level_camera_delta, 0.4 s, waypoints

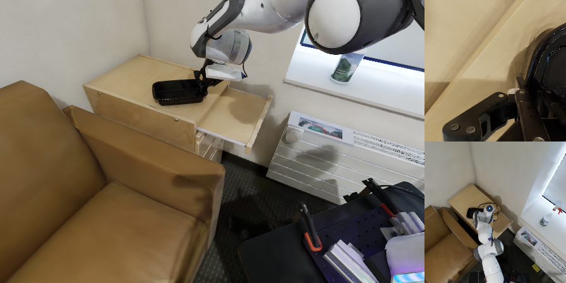R -7 470 786, -28 94 18, -93 -22 -29, 11. Camera 504, 5 71 71, 100 -6 0

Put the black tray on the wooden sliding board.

R500452499500500500489
